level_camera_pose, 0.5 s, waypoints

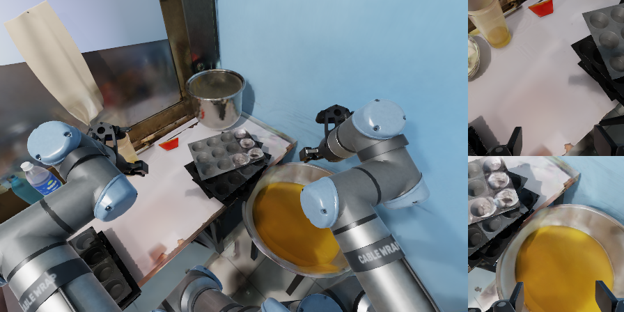R 248 521 463, -3 88 47, 100 1 4, 73. L -328 525 415, -5 89 46, 99 -1 12, 72. Camera 952, -2 73 68, 100 3 0
R562630366497588547600501504073 L418631354495589546599499512072

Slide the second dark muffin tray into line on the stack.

R561634372495592540598512486040 L418635363499593537596491527040
